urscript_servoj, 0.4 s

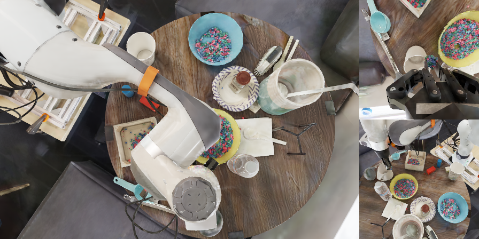R joints -3 13 -12 -89 6 107 -5, 636 -146 148, 7 3 -100, 18 98 4, 19. Camera 557 -102 919, -5 10 -99, 88 47 0
servoj([-0.0499, 0.2333, -0.2177, -1.5592, 0.0990, 1.8598, -0.0804])
rq_move(199)

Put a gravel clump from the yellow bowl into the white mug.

servoj([-0.0897, 0.4110, -0.2366, -1.2988, 0.0878, 1.7103, -0.0388])
rq_move(254)
